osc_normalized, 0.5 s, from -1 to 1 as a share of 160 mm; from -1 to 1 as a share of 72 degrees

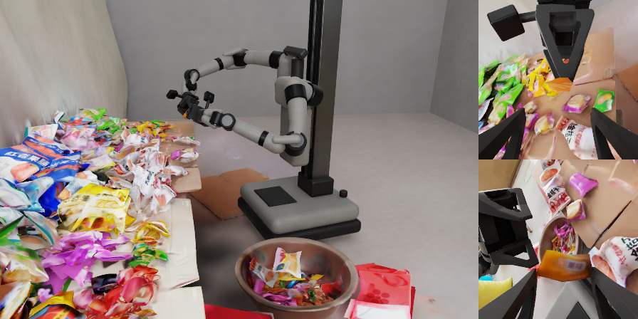R 477 -124 137, 16 89 -43, 46 -46 -76, 49. L 475 -51 149, 19 -97 -18, -86 -8 -50, 59. Camera 901 1768 613, -31 -88 -34, -94 33 0

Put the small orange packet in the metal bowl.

[0.000, 0.000, 0.000, 0.000, 0.000, 0.000, 0.00, 0.104, -0.362, -0.060, -0.002, -0.001, -0.001, -0.33]
